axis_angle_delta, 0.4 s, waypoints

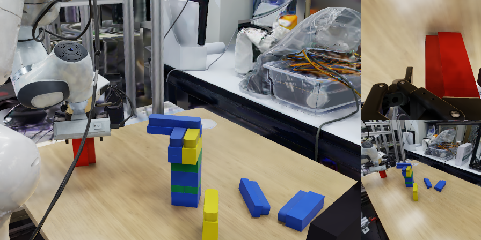R 319 532 78, 17 49 -85, -95 32 -1, 87. Camera 17 -595 597, 44 82 -38, 88 -47 0

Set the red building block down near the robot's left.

position: -0.3 -1.3 5.6; rotation: 0.07 0.02 1.00 16.0; gripper: 8.8
